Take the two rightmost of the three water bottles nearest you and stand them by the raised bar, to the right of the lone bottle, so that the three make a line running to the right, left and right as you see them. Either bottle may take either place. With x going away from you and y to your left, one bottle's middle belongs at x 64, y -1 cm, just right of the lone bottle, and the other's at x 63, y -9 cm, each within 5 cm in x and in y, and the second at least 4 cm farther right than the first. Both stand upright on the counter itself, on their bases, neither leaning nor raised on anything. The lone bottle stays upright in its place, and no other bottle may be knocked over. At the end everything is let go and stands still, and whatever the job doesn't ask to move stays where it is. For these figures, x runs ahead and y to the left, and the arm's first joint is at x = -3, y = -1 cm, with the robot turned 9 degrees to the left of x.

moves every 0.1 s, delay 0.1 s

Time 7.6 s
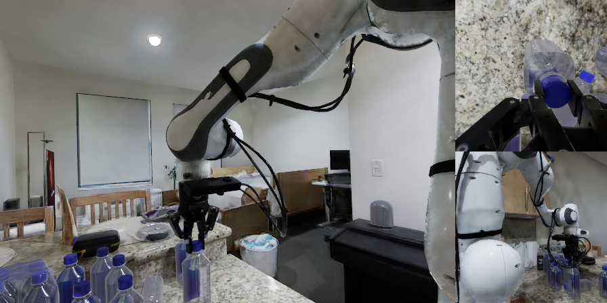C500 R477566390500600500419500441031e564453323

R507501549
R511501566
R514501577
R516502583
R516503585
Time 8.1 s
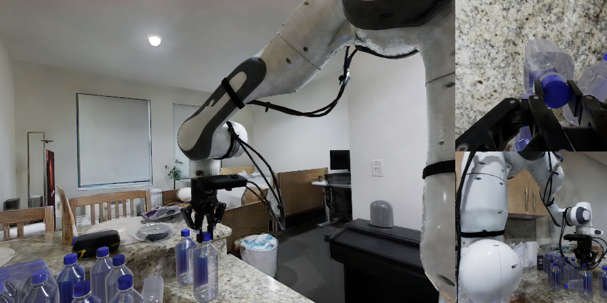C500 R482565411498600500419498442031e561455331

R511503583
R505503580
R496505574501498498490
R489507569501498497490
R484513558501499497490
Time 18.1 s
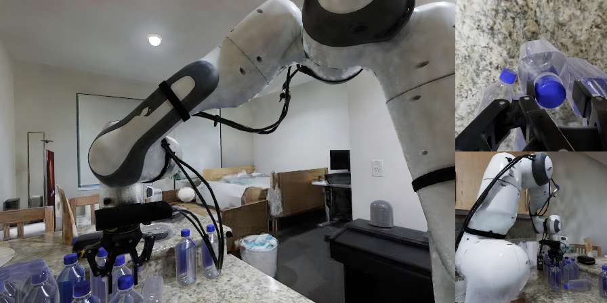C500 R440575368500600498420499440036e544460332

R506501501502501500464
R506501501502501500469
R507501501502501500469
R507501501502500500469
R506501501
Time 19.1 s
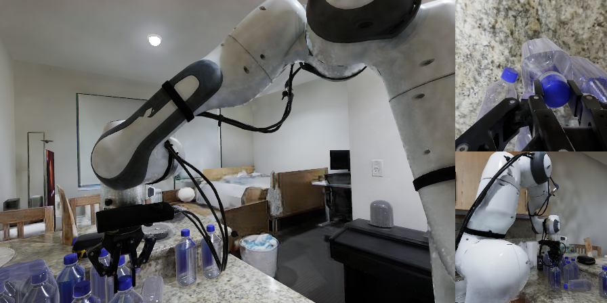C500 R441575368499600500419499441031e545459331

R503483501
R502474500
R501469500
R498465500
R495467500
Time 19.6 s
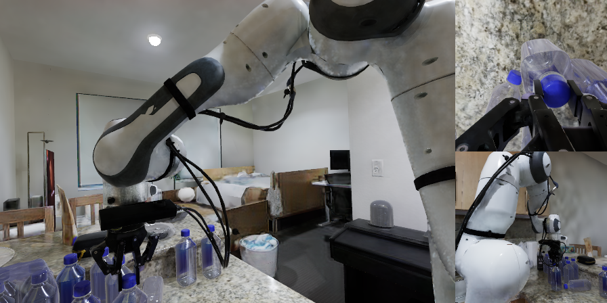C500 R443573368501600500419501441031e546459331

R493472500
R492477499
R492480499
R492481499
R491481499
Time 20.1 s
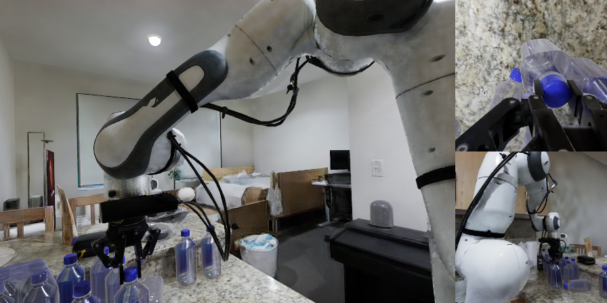C500 R444570368501600501419501441031e547458329

R491482499
R492486498
R494493497
R497499497
R499503497
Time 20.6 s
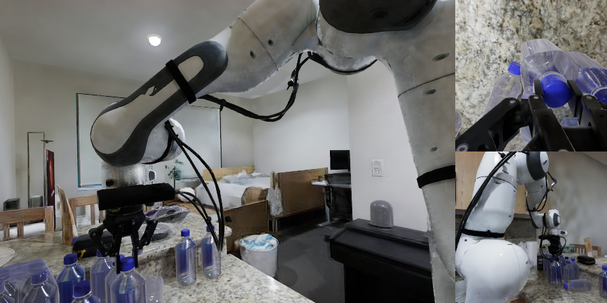C500 R442565368500600501419500441031e548458329

R500503499
R500503500
R499503500
R500503501
R507503497
R514503494
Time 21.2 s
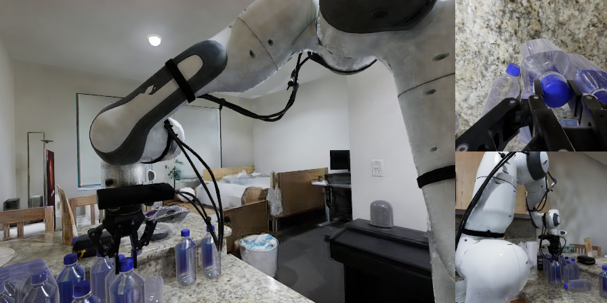C500 R442565368500600500420500440031e549457328

R532502495
R549500497
R566497511
R577494524503501502490
R579494540503501502490
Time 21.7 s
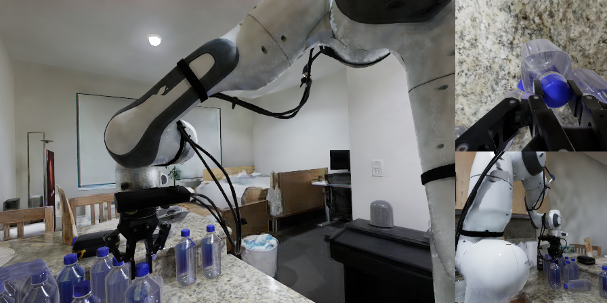C500 R456567368502600497420500440031e555455325

R577494549503501503490
R570496555503501503490
R564497558503501503490
R557498560503500503490
R552498563503500503490
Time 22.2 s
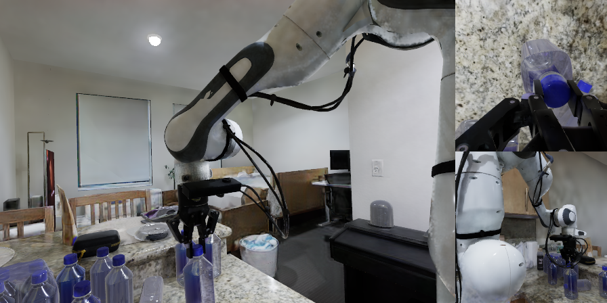C500 R481566390502600498419501441031e565452322

R547498567503500503490
R544499570503500502490
R538499574
R531500579
R524501584
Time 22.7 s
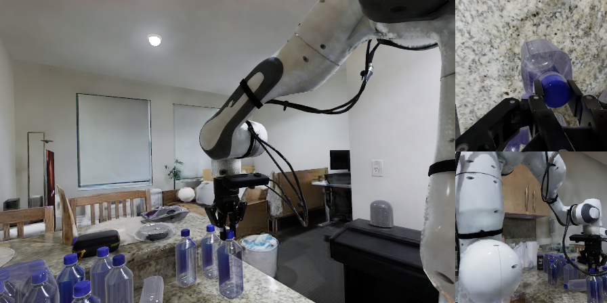C500 R499565414500600499419499441031e566453328

R520503588
R513504587
R507504586
R497505579
R488507573
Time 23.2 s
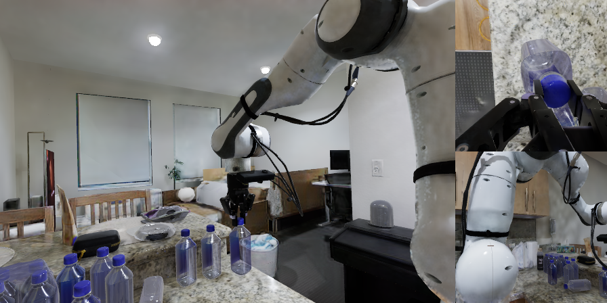C500 R506566443499600501419500441031e560458342

R480511561
R475516551
R479521537
R485524526
R491521516
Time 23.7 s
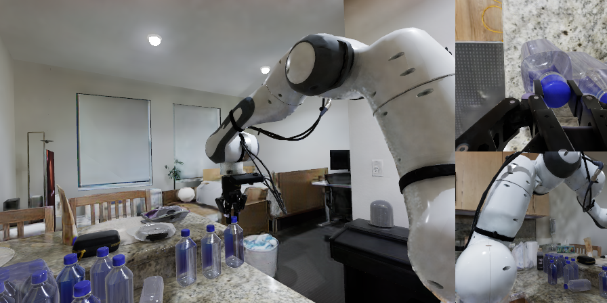C500 R500571458500600500419500441031e553467355

R495516510
R496508508
R497502508
R497504507
R497503507
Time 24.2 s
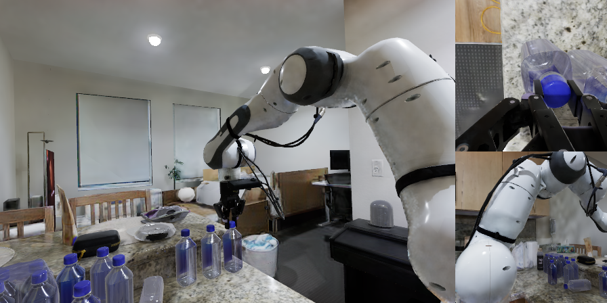C500 R499575459500600499419500441031e551470359

R498503506
R498503505
R499503504
R499503503
R500503502
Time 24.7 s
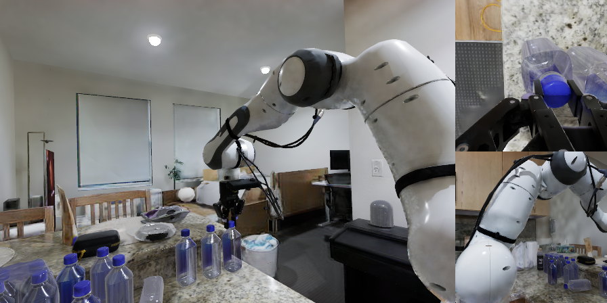C500 R498575460500600500419500441031e551470359

R501503501
R501503500
R501503500
R501503500
R501503500
R501503500
R501503499
R501503499
R501503499
R502503499
R502502499499500500529
R501502499499500500529
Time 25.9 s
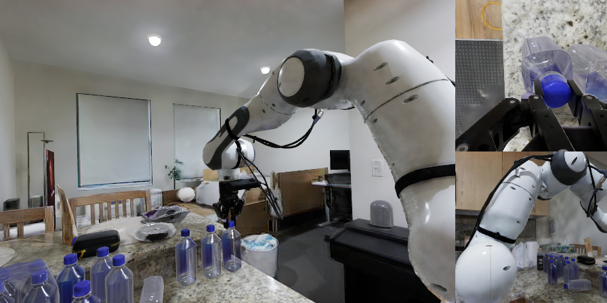C500 R498575461500600501419500441031e550470359

R501500499499500500529
R501496499499500500522
R500481499500500500540
R500468499500500500532
R501448496500500500525
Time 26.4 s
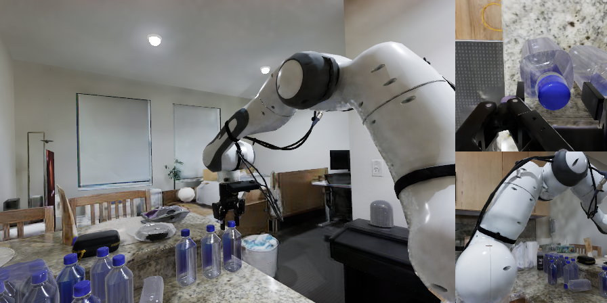C500 R498575462500600501419500441072e550470359

R503432489499500500515
R504426481498500499506
R506427474
R506441472
R507455473
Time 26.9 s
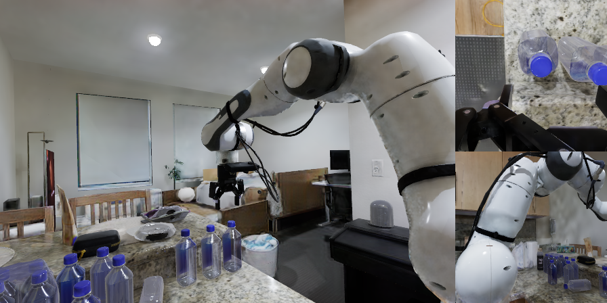C500 R496555460498600501420500440088e553467355

R508472478
R509483483
R509490486
R510492487
R509492487
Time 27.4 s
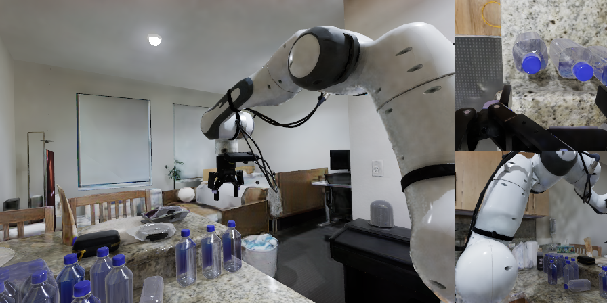C500 R496550458498600501420499440088e554464352

R509492487
R508491488
R506492491
R503494493
R501498496
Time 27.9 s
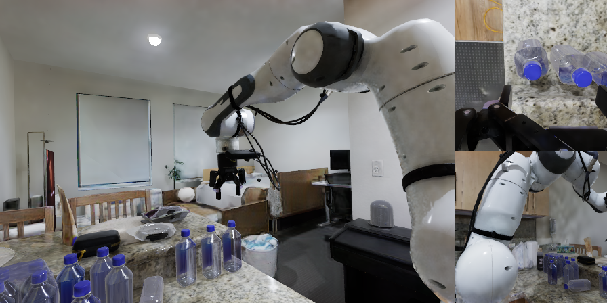C500 R498548455500600500419500441088e555463351

R499501498
R499503500
R498502502
R499501503
R499500503
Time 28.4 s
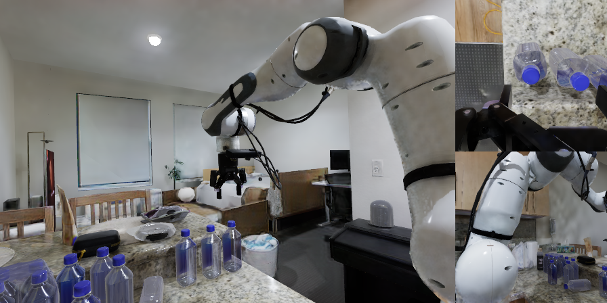C500 R499548454500600499419500441088e555463350

R499500503
R499500503
R499500503
R499500503
R499500503
R499500503
R499500503
R499500503
R499501503
R499501502
R499501502
R499501502
R499501502
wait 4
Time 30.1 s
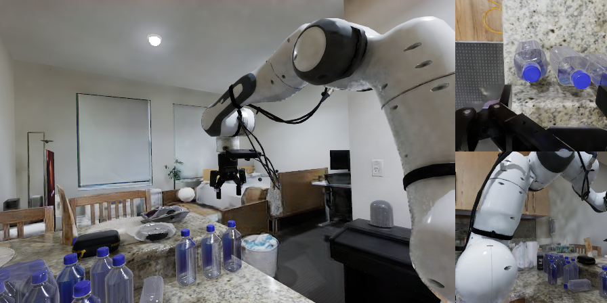C500 R498548455500600500419500441088e555463350

hold
hold
hold
hold
hold
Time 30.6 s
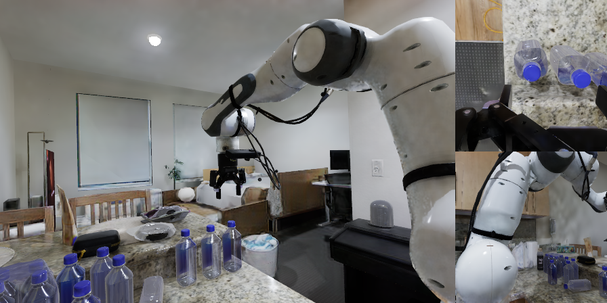C500 R498548455500600500419500441088e555463350

done
